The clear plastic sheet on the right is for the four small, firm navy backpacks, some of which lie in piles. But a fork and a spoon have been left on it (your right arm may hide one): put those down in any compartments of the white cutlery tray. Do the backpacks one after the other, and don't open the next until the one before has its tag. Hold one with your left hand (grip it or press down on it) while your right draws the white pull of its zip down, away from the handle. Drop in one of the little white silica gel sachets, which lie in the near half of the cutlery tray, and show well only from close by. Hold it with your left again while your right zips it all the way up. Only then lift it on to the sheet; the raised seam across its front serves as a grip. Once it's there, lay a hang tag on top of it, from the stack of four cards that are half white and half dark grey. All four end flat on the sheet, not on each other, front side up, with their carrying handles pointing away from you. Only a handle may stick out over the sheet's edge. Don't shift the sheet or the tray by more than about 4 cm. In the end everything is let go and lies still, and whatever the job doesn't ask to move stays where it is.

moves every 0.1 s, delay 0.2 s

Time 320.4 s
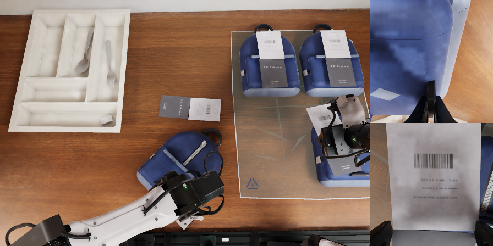C571 R596691305496596527598499519073 L481705275469591528431498428006

R530497492505508499500
R532498490505509499500
R522497493504506499500
R513502497503503499500
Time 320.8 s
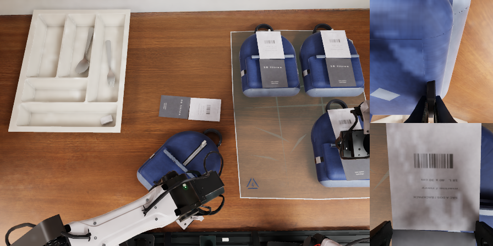C571 R607692302499595531600499507073 L481705275469591528431498428006

R508507500502502499500
R506510500
R506511499
R505507499
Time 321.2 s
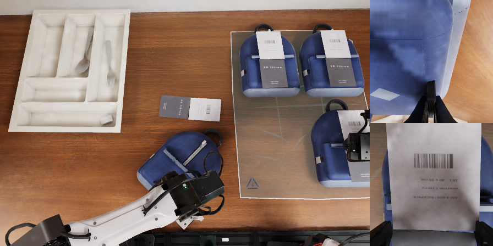C571 R612693301500594534600499502073 L481705275469591528431498428006

R504506499
R503506500
R503508500
R502508500
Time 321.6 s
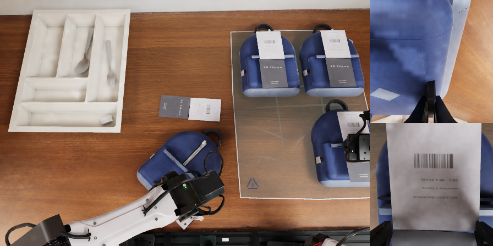C571 R612696302500594534600499501073 L481705275469591528431498428006

R502508500
R502504500
R502502500
hold
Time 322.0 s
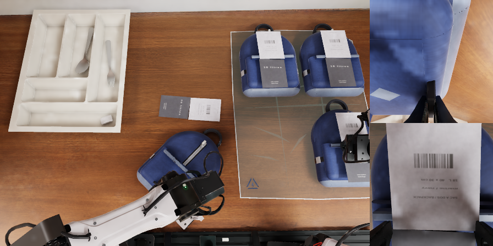C571 R612699302500594534600499501073 L481705275469591528431498428006

hold
R502499500
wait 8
R501499500500501500519
R501499500500501500519
R501499500500501500511
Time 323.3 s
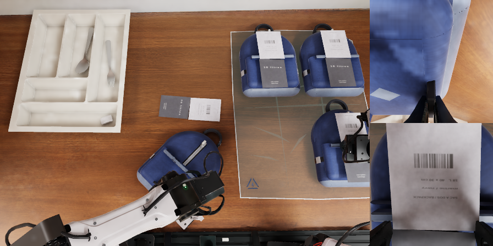C571 R612699302500594533600499501077 L481705275469591528431498428006

hold
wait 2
R501491497
R501483495
R487472494499503501500
